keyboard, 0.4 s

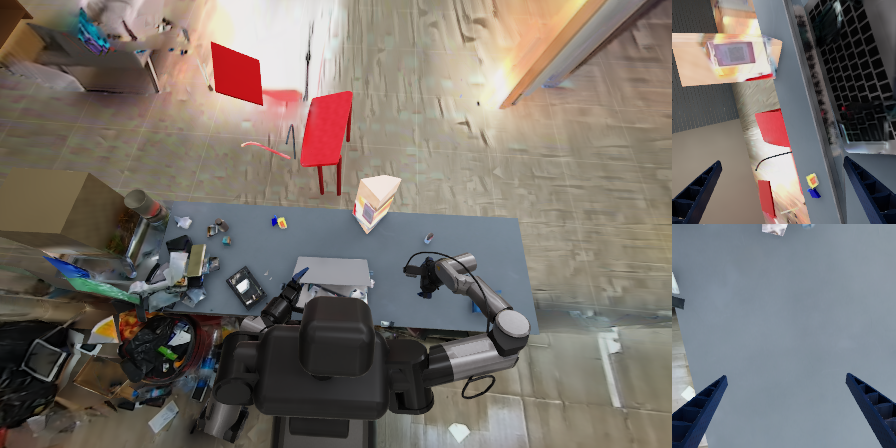R 344 1243 258, -17 98 3, 17 0 99, 101. L -133 1187 259, 46 48 74, -24 88 -41, 101. Camera 1395, 0 92 38, 100 0 0

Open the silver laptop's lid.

L> r33 w60
